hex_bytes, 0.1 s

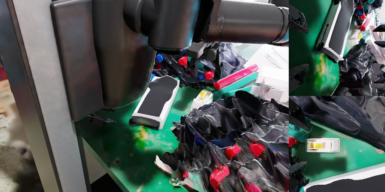R 247 580 961, 8 99 11, -80 -1 59, 76. L -117 669 834, 89 44 14, 15 0 -99, 70. Camera 716, 0 57 82, 100 0 0

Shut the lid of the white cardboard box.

80E80081980080B7FE2C48028058008008008003EA
